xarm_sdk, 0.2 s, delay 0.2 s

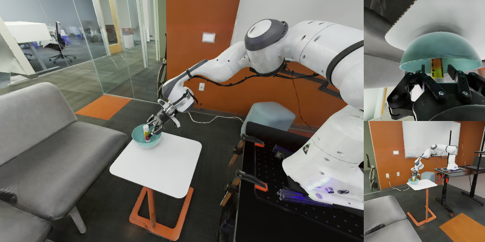R 704 -41 68, 46 64 -61, -82 58 -1, 61. Camera 318 419 608, 28 -74 -61, -92 -39 5
arm.set_servo_cartesian([704.2, -41.4, 67.7, -179.2, 52.4, -124.5])
arm.set_gripper_position(587)

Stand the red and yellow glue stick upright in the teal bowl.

arm.set_servo_cartesian([681.1, -68.9, 111.6, -180.4, 52.2, -125.3])
arm.set_gripper_position(774)
